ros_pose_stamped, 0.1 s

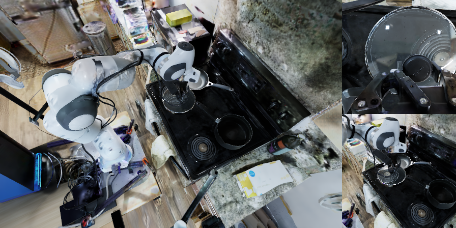R 467 82 250, -3 -1 -100, -4 100 -1, 53. Camera 178 -382 1045, 21 41 -89, 90 -45 0
pose: {position: {x: 0.4673, y: 0.0819, z: 0.2502}, orientation: {x: 0.019, y: -1.000, z: 0.007, w: 0.017}}
gripper: {position: 0.0528}

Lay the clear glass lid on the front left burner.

pose: {position: {x: 0.4547, y: 0.1231, z: 0.2409}, orientation: {x: 0.018, y: -1.000, z: 0.001, w: 0.000}}
gripper: {position: 0.0125}
